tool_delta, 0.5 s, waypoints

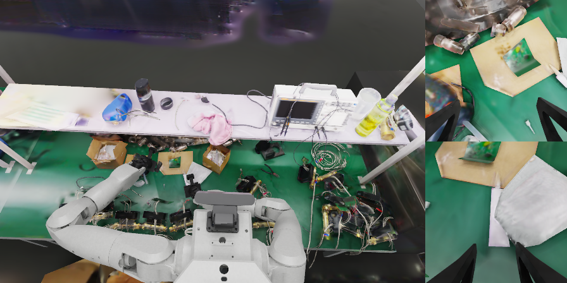R -110 1434 587, -31 72 62, 93 11 34, 46. L -330 1334 705, 24 79 56, 91 1 -40, 89. Camera 1502, 2 84 54, 100 -3 0

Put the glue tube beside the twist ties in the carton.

R473507544500500498501 L500500500500500500501
